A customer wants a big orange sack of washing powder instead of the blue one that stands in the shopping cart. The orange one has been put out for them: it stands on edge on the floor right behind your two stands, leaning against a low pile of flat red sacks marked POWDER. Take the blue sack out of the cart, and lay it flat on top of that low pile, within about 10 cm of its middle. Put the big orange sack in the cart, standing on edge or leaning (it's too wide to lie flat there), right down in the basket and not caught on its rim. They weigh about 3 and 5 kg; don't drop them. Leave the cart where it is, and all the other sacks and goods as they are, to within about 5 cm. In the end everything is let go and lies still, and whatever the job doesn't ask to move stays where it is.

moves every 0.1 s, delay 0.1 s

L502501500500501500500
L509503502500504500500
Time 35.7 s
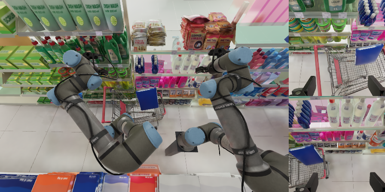C559 R595652385497586552600504499088 L416658387502587548600499498087

L519507504499509501500
L531510505499515502500
L540514505499520503500
L550517504499525503500
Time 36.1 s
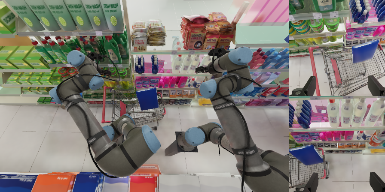C559 R595652385497586552600504499088 L424661388506588547599501485087

L559521502499529503500
L568524498498533503500
L575526492499536503500
L581527484499539504500
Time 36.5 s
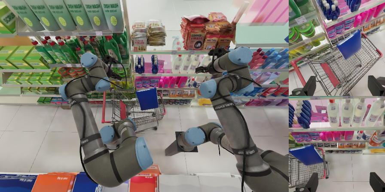C559 R595652385497586552600504499088 L445668388519589541587504450087

L585529475500541504500
L587531466500543504500
L587533456500545504500
L585534446501547504500
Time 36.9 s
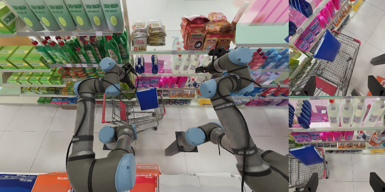C559 R595652385497586552600504499088 L479680376534591524544507411087

L581534436501548504500
L575534427502548503500
L568534419502547503500
L558534412502547502500
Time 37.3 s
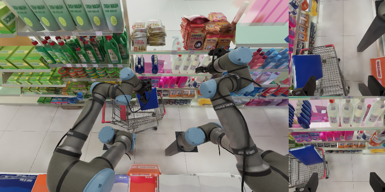C559 R595652385497586552600504499088 L506693351539592504486510402087

L548533408502546502500
L537531407502546501500
L527530407502544501500
L517528410502542501500
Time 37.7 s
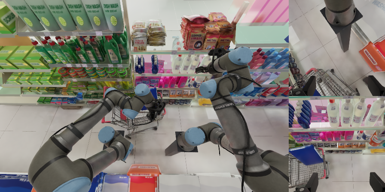C559 R595652385497586552600504499088 L521704318534593485434512426087

L509527413501538500500
L502524420501535500500
L496522428501532500500
L492519437501529500500
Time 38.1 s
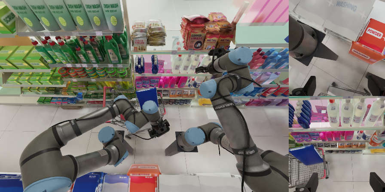C559 R595652385497586552600504499088 L522713288524593473408512462087

L490517447501524500500
L490513458500519500500
L491509469500514500500
L494506482500509500500
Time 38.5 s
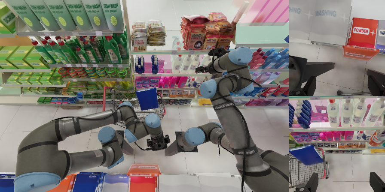C559 R595652385497586552600504499088 L519718273517594469402513485087

L497503492500504500500
L500501498
hold
hold
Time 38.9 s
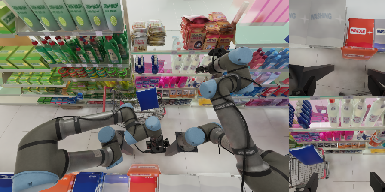C559 R595652385497586552600504499088 L518719270515594468401513491087

hold
L501501500
L503503499501502500500
L508507497502505500500
L512512494502507501500
L517516492503509501500
L520522489503511501500
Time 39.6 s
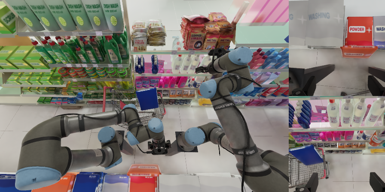C559 R595652385497586552600504499088 L522723268512594469401512498087

L524527486504514501500
L526534482505515502500
L528541476506517502500
L527549470506518502500
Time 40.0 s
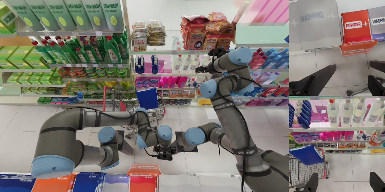C559 R595652385497586552600504499088 L531734262505596473402509517087

L526557464506520501500
L522565459506521501500
L517573454507522501500
L510580449507522502500
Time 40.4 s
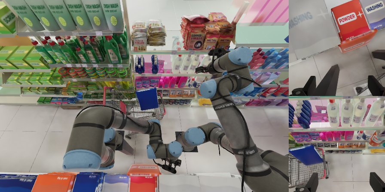C559 R595652385497586552600504499088 L539757248497598480409506542087

L503587446508523501500
L493593444508524501500
L483598444508524500500
L472600445508524500500
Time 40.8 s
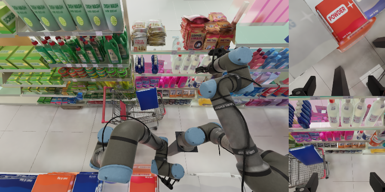C559 R595652385497586552600504499088 L538785231493599490423501564087

L462602449507524500500
L452602455507524500500
L443602463507524499500
L437599471507523499500
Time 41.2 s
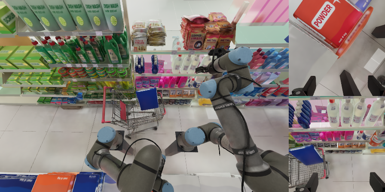C559 R595652385497586552600504499088 L522826211492600503448493585087

L432594480507522499500
L430588489507521499500
L429581498507520498500
L432574506506519498500
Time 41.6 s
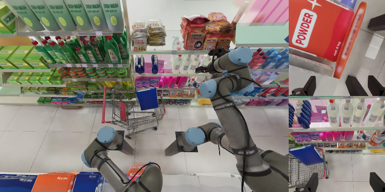C559 R595652385497586552600504499088 L500855206496599512470487594087

L436565512505517498500
L441557517504516499500
L448548519504514499500
L456539519503512499500
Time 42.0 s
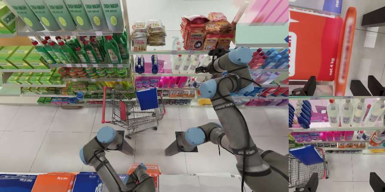C559 R595652385497586552600504499088 L475880211502598519492481598087

L465530517503509498500
L474522514502506499500
L485513509501504499500
L494506504
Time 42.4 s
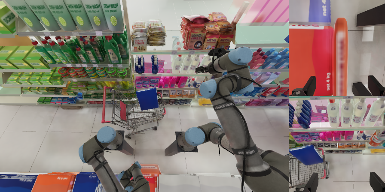C559 R595652385497586552600504499088 L465889217505598521500479598087

L499501501
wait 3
R497501500500498500500
R487504501499494499500
R473508501498487497500
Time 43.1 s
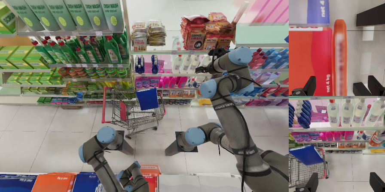C559 R594653385497586552600503500088 L465889217505598521501479598087

R457513501497481495500
R445518498496474493500
R434521494495469492500
R426524488495463491500
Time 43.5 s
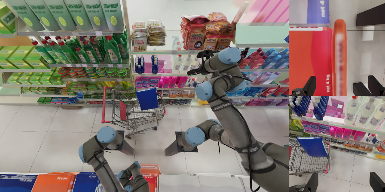C559 R576658384489588546595497530088 L465889217505598521501479598087

R419526480495460490500
R416528471496456489500
R415529461496454489500
R418529452497452489500
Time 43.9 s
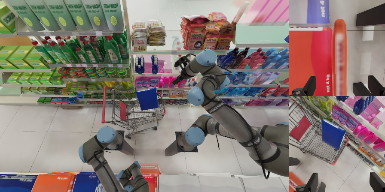C559 R550666377480592534571490569088 L465889217505598521501479598087

R423529444498452489500
R430529437499451489500
R439528433499452489500
R448527430499454489500
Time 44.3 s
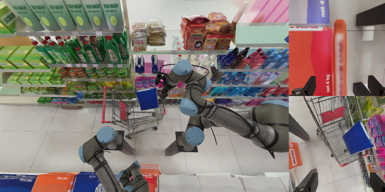C559 R519678355478596516509486599088 L465889217505598521501479598087

R458524431500457490500
R468523434501459491500
R476520440501463492500
R483517447501468493500
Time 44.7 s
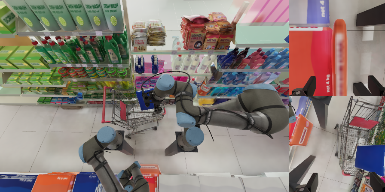C559 R506686331483598507457487590088 L465889217505598521501479598087

R489514456500475494500
R494510467500481496500
R497507480500488497500
R498503491500495499500
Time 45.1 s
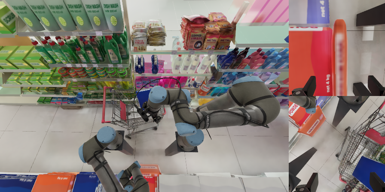C559 R503690318488599503435490575088 L465889217505598521501479598087

R500501498
hold
hold
hold
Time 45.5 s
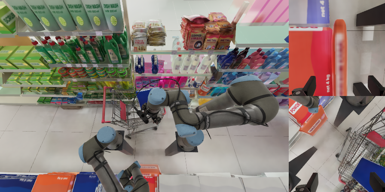C559 R503690317488599503434490575088 L465889217505598521501479598087

hold
R499501497500498500500
R497502489501493499500
R495503477501486499500
R493505464501478499500
R494507453501472499500
R495508441501465498500
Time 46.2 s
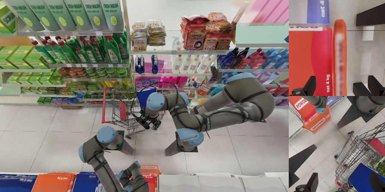C559 R500692306489599501418490557088 L465889217505598521501479598087

R500508433501461498500
R506509427502456498500
R513511423502453498500
R520511421502450498500
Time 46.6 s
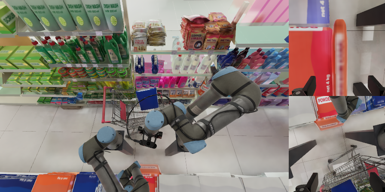C559 R502695281492600498401492508088 L465889217505598521501479598087

R528511422502449498500
R536511424502448498500
R543511429502448498500
R548511435502449498500
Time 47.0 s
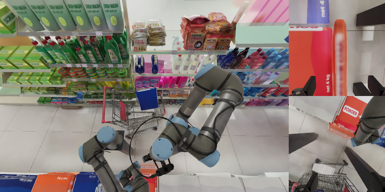C559 R513699254496600497416495446088 L465889217505598521501479598087

R552511442502451499500
R553510450502453499500
R553509459502457500500
R549508468502461499500
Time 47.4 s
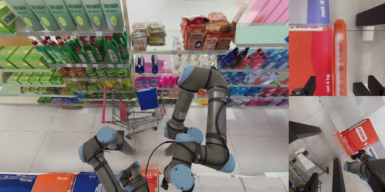C559 R531702234500600498461498408088 L465889217505598521501479598087

R544508475502467500500
R536506482502473499500
R528505487501480500500
R517502493500487500500
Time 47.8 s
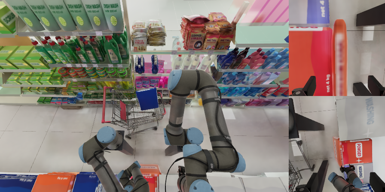C559 R545705227500600500496500400088 L465889217505598521501479598087

R508501497500494500500
hold
hold
hold
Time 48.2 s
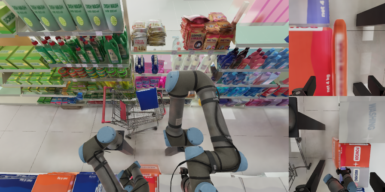C559 R547705226500600500501500400088 L465889217505598521501479598087

hold
R500500498
R499502493
R498505486
R497508478500500501500
R497511471
R495515463500500502500
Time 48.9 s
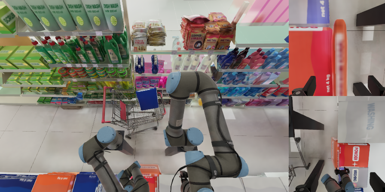C559 R547707221500600501501501400088 L465889217505598521501479598087

R494520457
R492526452499500502500
R491532449499500502500
R489539446500500503500
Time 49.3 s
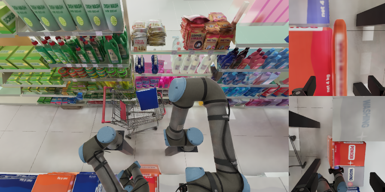C559 R544715205498600500501500400088 L465889217505598521501479598087

R488546444500501503500
R486554444500501503500
R485562445500501503500
R483571448500500503500
